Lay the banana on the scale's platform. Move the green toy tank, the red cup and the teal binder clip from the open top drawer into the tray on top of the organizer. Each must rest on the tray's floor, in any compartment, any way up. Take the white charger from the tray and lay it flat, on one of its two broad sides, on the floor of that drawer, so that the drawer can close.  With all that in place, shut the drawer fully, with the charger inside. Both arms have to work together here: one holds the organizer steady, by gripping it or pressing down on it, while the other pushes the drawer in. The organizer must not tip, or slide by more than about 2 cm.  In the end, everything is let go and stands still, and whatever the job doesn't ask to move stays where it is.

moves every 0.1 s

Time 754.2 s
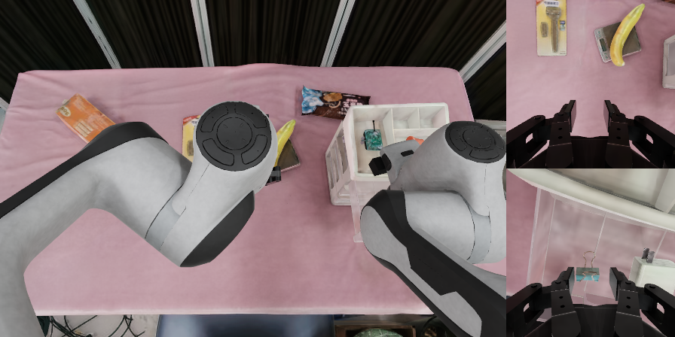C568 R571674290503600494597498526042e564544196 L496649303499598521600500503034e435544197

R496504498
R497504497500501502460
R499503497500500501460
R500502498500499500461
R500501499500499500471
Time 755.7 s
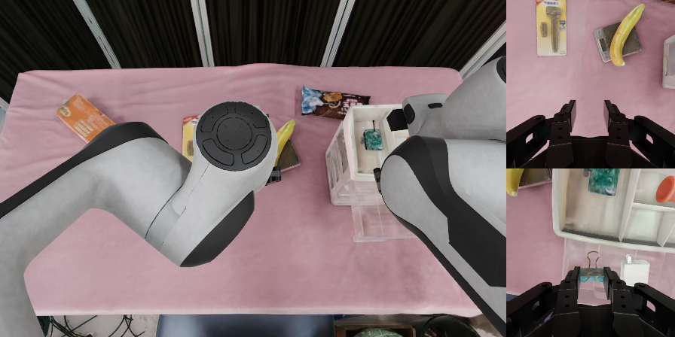C568 R568650302497600499599503512027e565545191 L496649303499598521600500503034e435544197

R491492556495519496490
R493499548494516496490
R496500531494511496490
R499497517495507497490
R500494507496505498490
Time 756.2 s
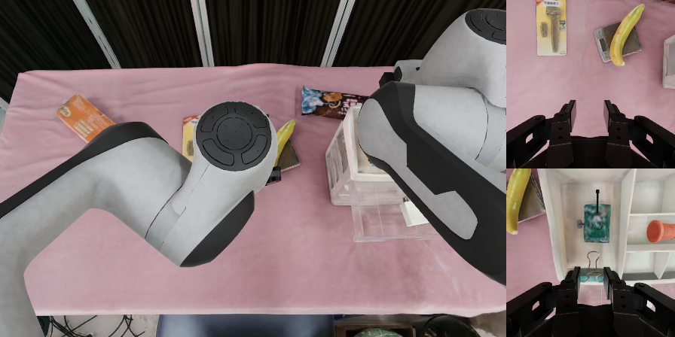C568 R566651316499600498600501499027e558545206 L496649303499598521600500503034e435544197

R500491502496504499490
R499490499497504499490
R500491499497504499490
R500493499497503499490
R500496499498502499490
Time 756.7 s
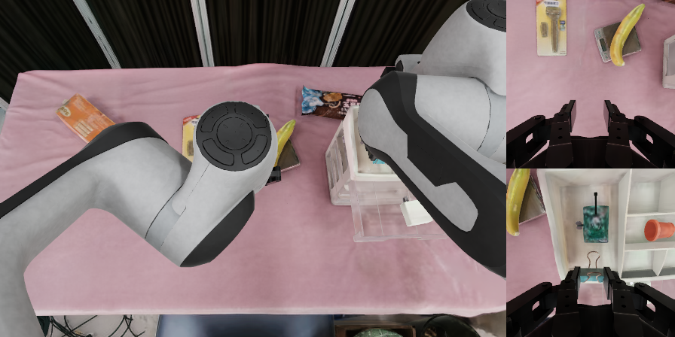C568 R565649317499600496600501496027e558545207 L496649303499598521600500503034e435544197

hold
hold
R502502499
R503502499
R503501500
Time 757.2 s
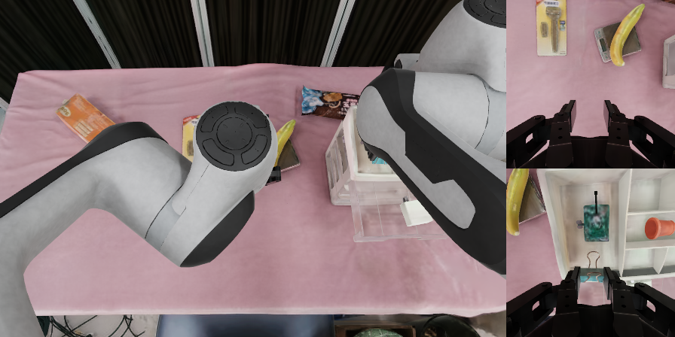C568 R565649317499600495600500495027e557545207 L496649303499598521600500503034e435544197

R502500500
hold
hold
hold
hold
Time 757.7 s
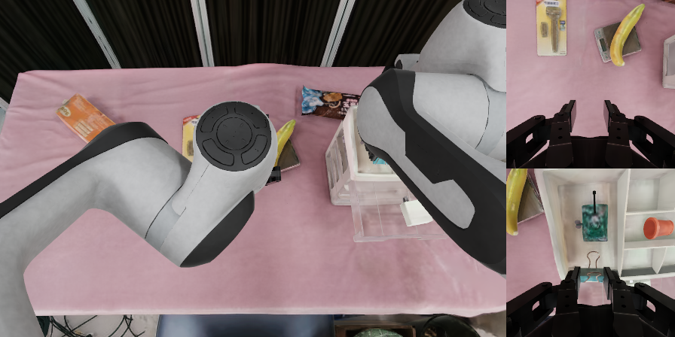C568 R565649316500600494600500495027e557545207 L495649303499598521600500503034e435544197

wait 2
R500506501499499500490
R500513502498499500490
R500521501
R500526501
R499528501
R499529501
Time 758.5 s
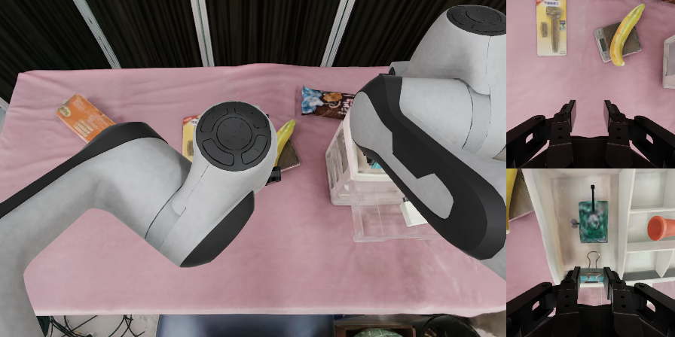C568 R566654316502600491600498495027e556546211 L495649303499598521600500503034e435544197

R498522501
R497515500501499503490
R497509501502499503490
R497505501502499503490
R497504501502499503490
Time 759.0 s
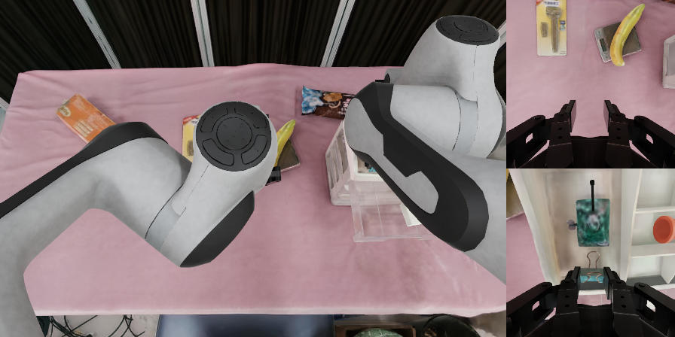C568 R566658316502599490600497495027e555546213 L495649303499598521600500503034e435544197

R497504501502499503490
R497505501502499503490
R498504500
R499503499
hold
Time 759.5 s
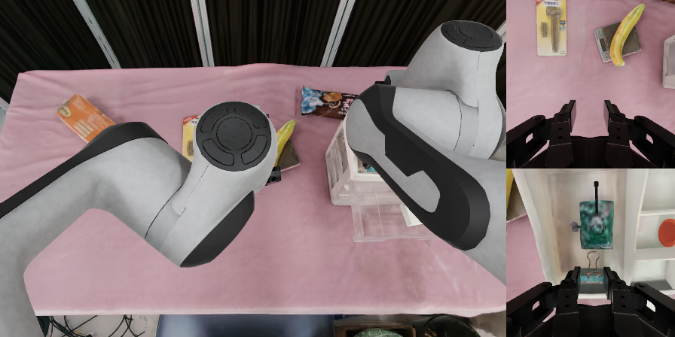C568 R566659316500600492600500496027e555546213 L495649303499598521600500503034e435544197

hold
hold
hold
R500499500500500500514
R500499500500500500509
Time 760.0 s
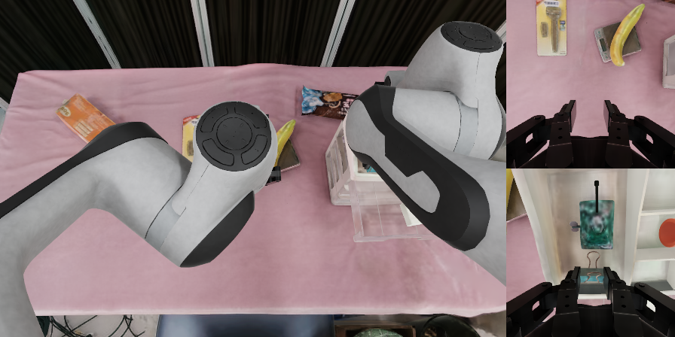C568 R566659316500600492600500496030e555546213 L495649303499598521600500503034e435544197

R500499500500500500509
hold
R499486499
R499474498
R502463492 L512499506
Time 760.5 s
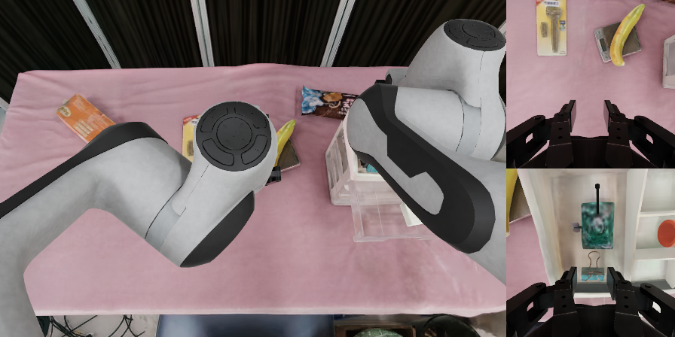C568 R565657317499600493600501496036e556546210 L496649303499598521600500503034e436544198

R505455484501500500500 L525498512
R514465462504499499500 L547496523
R521478443508499498500 L566496532
R525493421510499499464 L580497541
R525502409513499500464 L586499546498499503500
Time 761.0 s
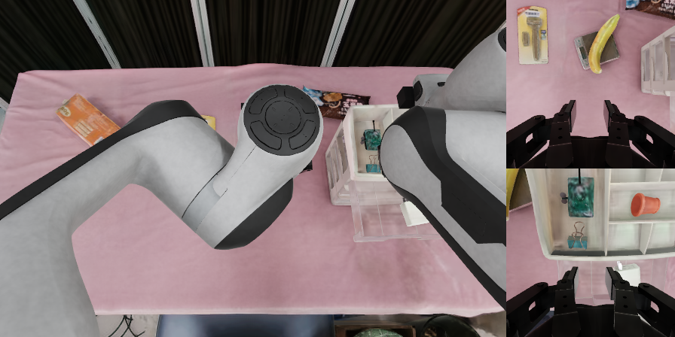C568 R572648304500600500600500499028e563545191 L512645308502597523600497501034e440546206

R523506405516498500467 L588500550498498503500
R520506404517498501477 L588501552498497503500
R515512416517498501486 L586501552498497503500
R510518429516498501500 L584501552498496503500
R504530455512498501500 L570506547498496503500
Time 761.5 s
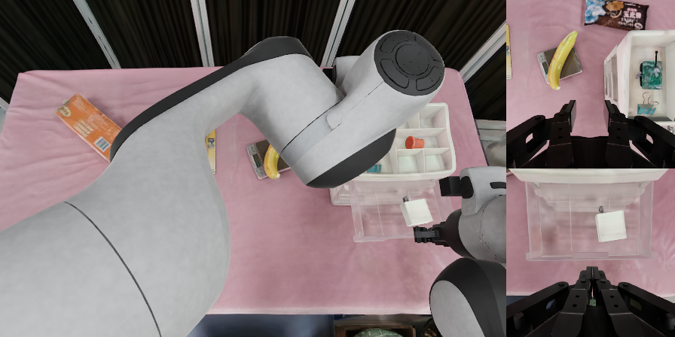C568 R581653275500599516600500500002e567554155 L542643321503598522600497499034e453556228

R500540476508498500500 L558511542499496503500
R497543492504498500500 L536522534499496504500
R498544500 L520529528500495504500
R501532502 L509532522500495504500
R504521502e509489522 L503532518501495504500
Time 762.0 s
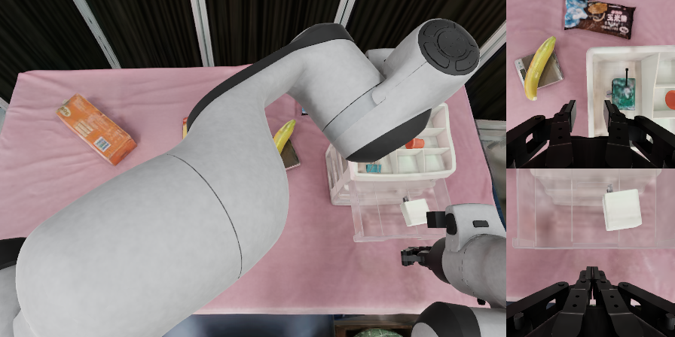C568 R580665271499598522600501502002e567556151 L553650328502598519600498499034e462566239

R505511502e509494514 L501522515501496503500
R504505502 L502513513502496502500
R501502503 L503505512503496502500
R501502503 L503502512503497501500
R500501503 L503501511503497502500
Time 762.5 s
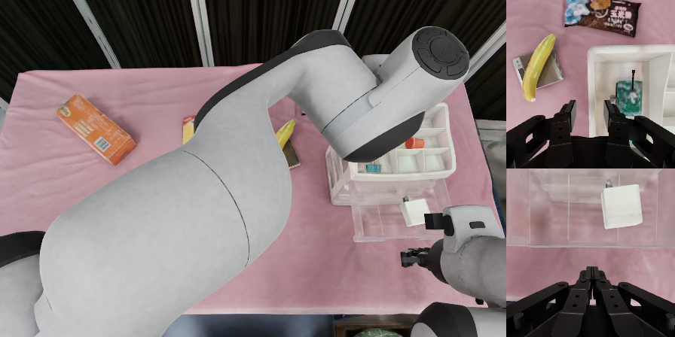C568 R581667271499598521600500503002e568555153 L553654329501598519600499500034e464569240

R501501503 L503502511503497502500
R501500502 L503503509502497502500
R502500501 L502504506
L500503503
L498501501
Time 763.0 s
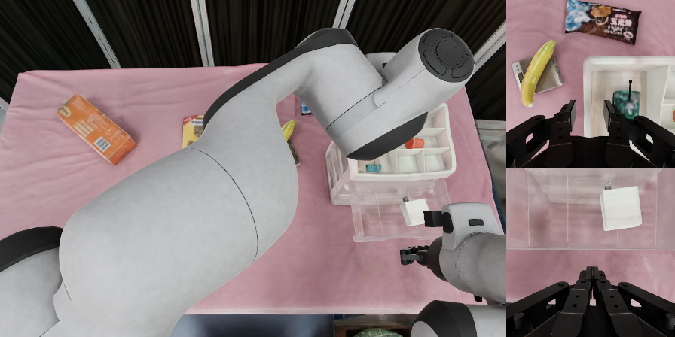C568 R581667272500598521600500502002e569555154 L555655332500598521600500502034e465571242

L497499499
L498497498
L498497498
L499498498
L499499498
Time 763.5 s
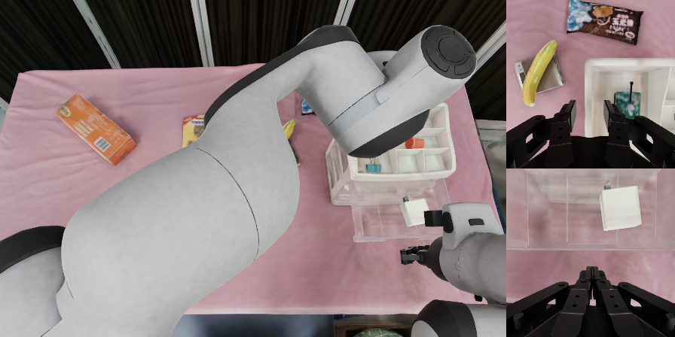C568 R581667272500598521600500502002e569554154 L554655332499598521600501503034e465571242

L499500498
L499500498
L499500498
L499500498
L499500498
L498500498
L498500498
L498500498
L498500498
L498500498
L498499498500500499466
L498499499500500499466
R500500504 L499499500500500499470
R500500508501500500499 L499499500500500499480
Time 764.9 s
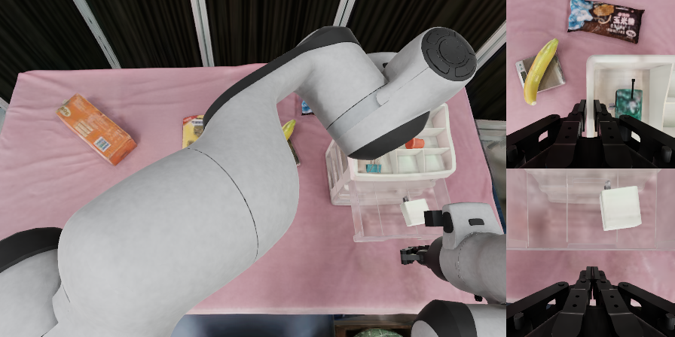C568 R581667272500598521600500502002e569554154 L554655331498598521600501502009e465570241

R500500512 L500500501500500499490
R500500516502500500499 L501500501500500499493
R499501521504500500499 L501500501500500499493
R498502524505500500499 L501500501500500499493
R498504533508500501499e511488534
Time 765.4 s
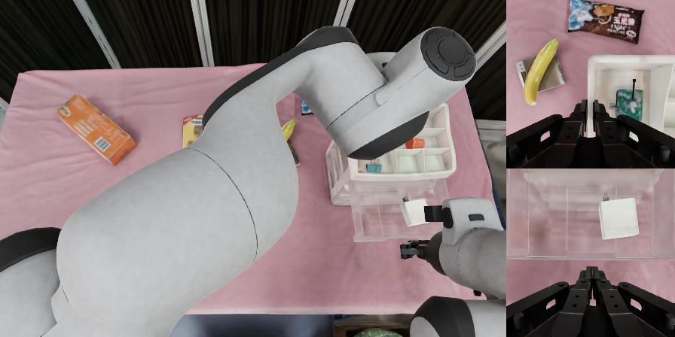C568 R581666275500597525600499503002e569553157 L554655331498598521600501503007e465570241

R498505541511500501499e512485543
R498505549515500501499
R499506554517500500499
R499506557518500500499
R500507558517500499499
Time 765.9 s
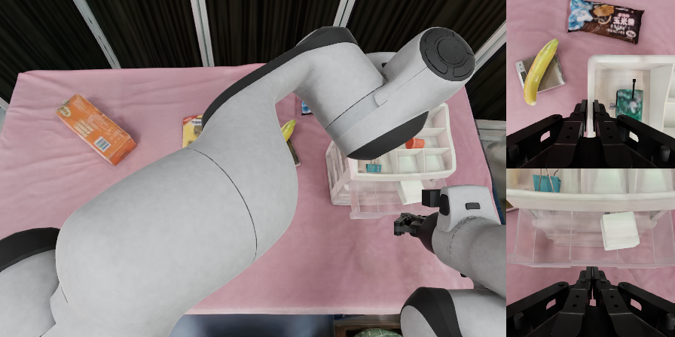C568 R580666290497590544600501503002e573549171 L554655331499598521600501503007e465570241

R501507551514501499499
R502507543511501499499
R503506535508501498499
R504504530507501498499
R505503526506500498499
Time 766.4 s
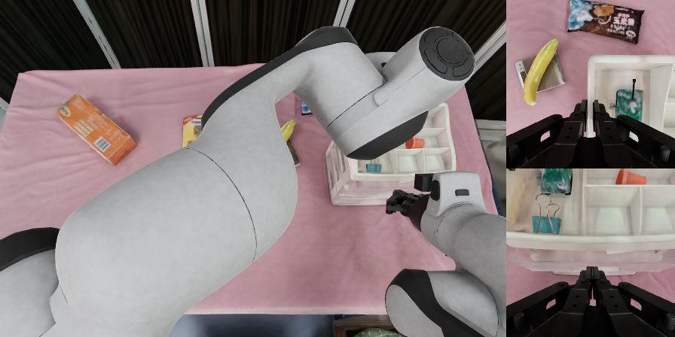C568 R579668302497584554600502503002e574546188 L554655331499598521600501503007e465570241

R505503524505500498499
R505502519504500497499
R505501514503500497499
R505500510502500497499
R505500507502500497499
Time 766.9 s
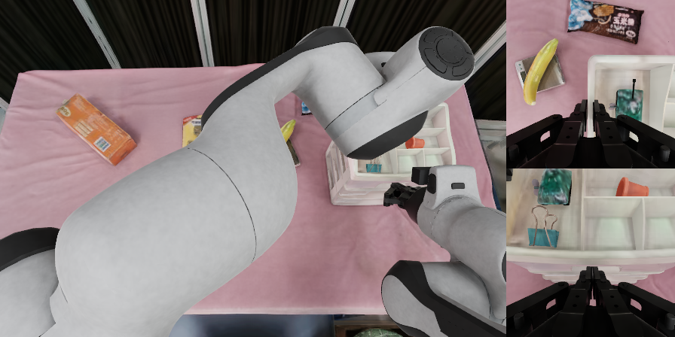C568 R579669306497583556600502503002e574546194 L554655331499598521600500503007e465570241

R505499506502500498499
R505499506
R504499505
R503500504
R503500503
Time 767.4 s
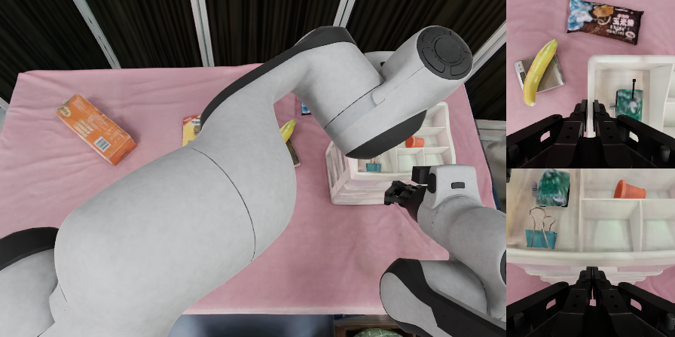C568 R580669307498582557600501503002e574546195 L554655331500598521600500503007e465570241

R502499502
R502499502
R502499501 L501500498
R502499501 L501500498
R503495490497500499499 L501500498500500501527
R503490479494500499499 L501500498500500501527
